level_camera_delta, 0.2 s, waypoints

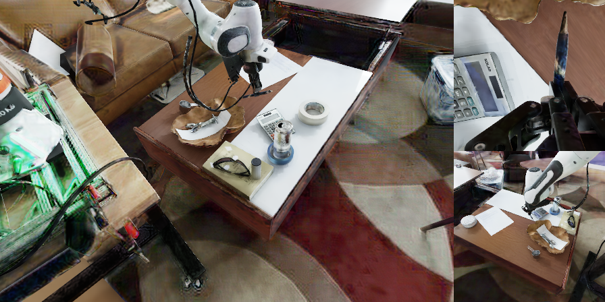R 53 634 798, 8 100 1, -19 0 98, 8. Camera 725, -8 78 62, 99 11 0

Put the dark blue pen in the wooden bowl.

R502498500500499500492
